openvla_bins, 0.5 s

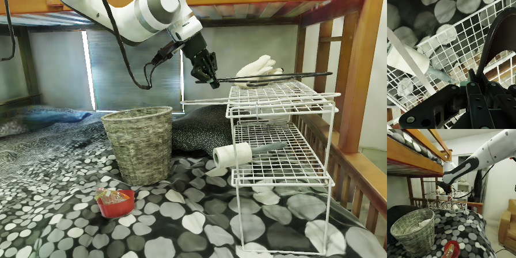R 68 -142 847, 50 77 39, 45 -62 65, 7. Camera 506, -2 -95 -30

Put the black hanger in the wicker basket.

128 128 128 128 128 128 0
